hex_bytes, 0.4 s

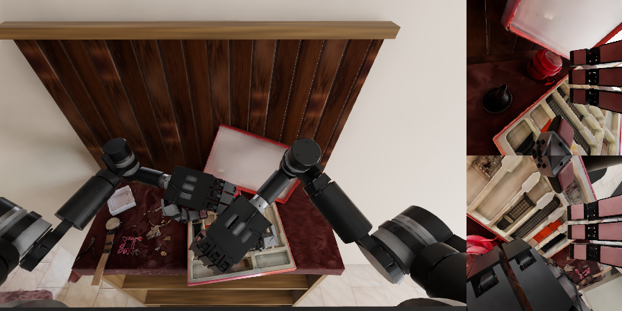R -15 666 252, 9 82 -57, -99 14 5, 44, tips -24 92 161, -32 133 162, -35 158 140, -32 177 114. L -65 669 375, 34 65 -68, -92 6 -40, 47, tips -21 -99 157, -29 -146 161, -35 -167 137, -34 -184 108. Base. Camera 741, 0 73 69, 100 0 0

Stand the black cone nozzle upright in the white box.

9694409084FDABD62FA078008008007F480980980080080080080080087F8AD791DA19B06B79F2800800800800800800800800800800800800800800800
